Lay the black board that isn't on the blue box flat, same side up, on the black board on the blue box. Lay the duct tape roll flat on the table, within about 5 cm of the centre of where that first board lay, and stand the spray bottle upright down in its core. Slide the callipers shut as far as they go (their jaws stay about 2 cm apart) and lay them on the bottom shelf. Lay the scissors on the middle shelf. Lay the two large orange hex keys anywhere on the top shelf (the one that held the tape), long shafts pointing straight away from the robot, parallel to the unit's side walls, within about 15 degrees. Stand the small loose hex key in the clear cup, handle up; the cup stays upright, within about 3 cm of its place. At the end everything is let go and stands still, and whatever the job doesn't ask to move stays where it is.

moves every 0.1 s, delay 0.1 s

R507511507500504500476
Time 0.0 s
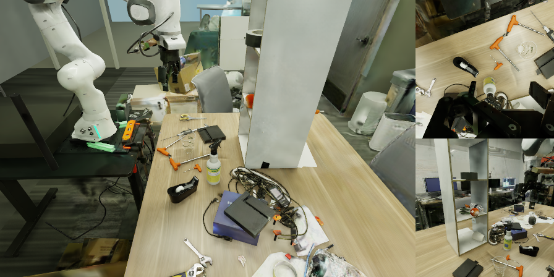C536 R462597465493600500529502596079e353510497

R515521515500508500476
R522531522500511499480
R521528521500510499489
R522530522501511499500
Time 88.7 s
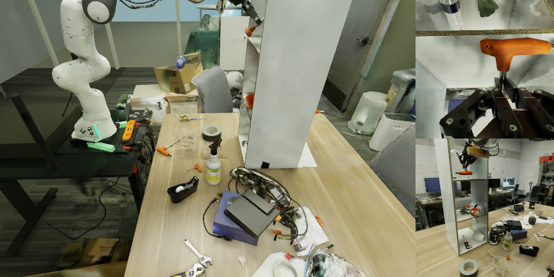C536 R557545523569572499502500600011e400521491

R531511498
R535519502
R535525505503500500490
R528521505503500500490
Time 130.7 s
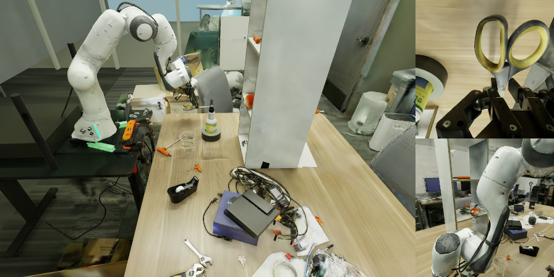C536 R482686595537593504493498600021e419544526

R498442459
R497442458497499500490
R501436455497498500490
R505430450497498499490
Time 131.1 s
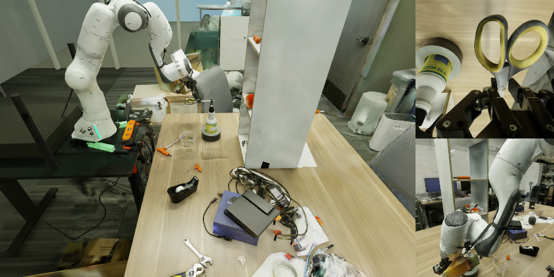C536 R486671586538592505493498600021e413533517

R507428446497498499490
R507429445497498499490
R507433444497497499490
R507437444497497499490
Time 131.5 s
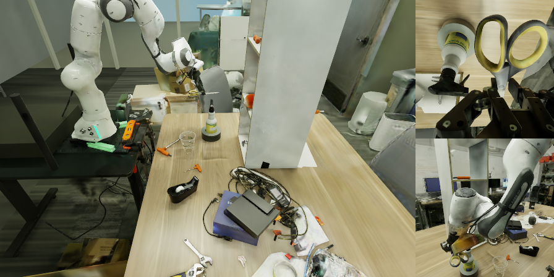C536 R494651574540592505493497600021e403524509

R510442442497497498490
R512445442497496498490
R513457446497496498490
R513467451497496498490
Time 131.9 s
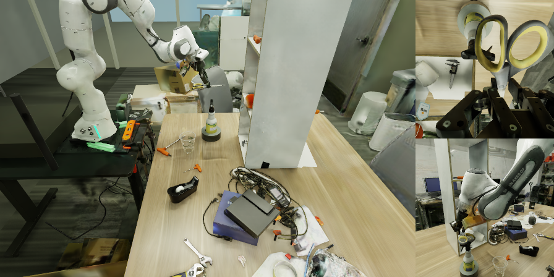C536 R504631558542590506492497600021e391517504

R512476456497495498490
R505486469497496500490
R509496471498495500490
R514502472498495499490
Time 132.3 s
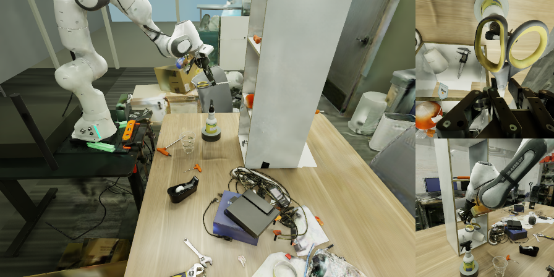C536 R509626546545589506490499599021e388515501

R522506469499495499490
R518507477499495500490
R524514478500494499490
R528519481500493498490
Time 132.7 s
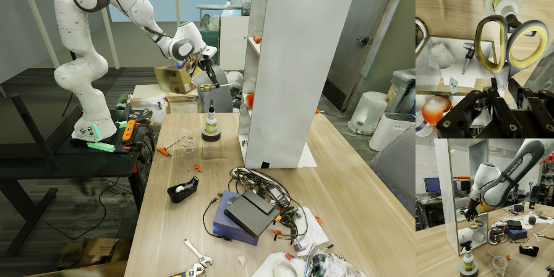C536 R514626539546589506488500599021e391516499

R534524479500493497490
R528521483500494497490
R534514487501492494490
R539505491502490491490
